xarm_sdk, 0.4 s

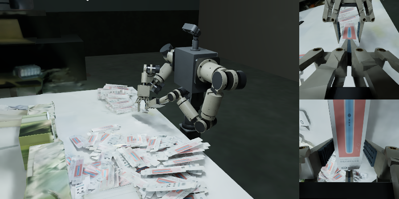R 361 -88 100, 19 34 -92, -97 -10 -24, 49. L 344 -32 137, 23 -83 -51, -96 -11 -25, 0. Camera 944 1677 861, -32 -88 -34, -94 34 0
right.set_servo_cartesian([361.5, -87.5, 100.5, -165.5, 18.0, -79.2])
right.set_gripper_position(546)
left.set_servo_cartesian([344.4, -32.2, 137.4, -153.6, -55.1, -105.5])
left.set_gripper_position(0)

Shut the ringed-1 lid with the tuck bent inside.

right.set_servo_cartesian([361.6, -87.6, 100.4, -165.5, 18.1, -79.2])
right.set_gripper_position(380)
left.set_servo_cartesian([346.0, -30.1, 127.7, -149.3, -60.1, -110.1])
